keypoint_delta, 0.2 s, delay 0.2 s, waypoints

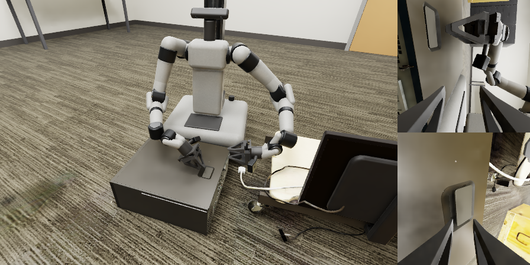R 9 668 713, 63 75 -22, 70 -67 -25, 26. L 143 630 758, -98 15 16, -14 -99 4, 45. Camera 871, 0 56 83, 100 0 0

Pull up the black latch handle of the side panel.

R506505498503498499496504502 L500499501499496498500505496
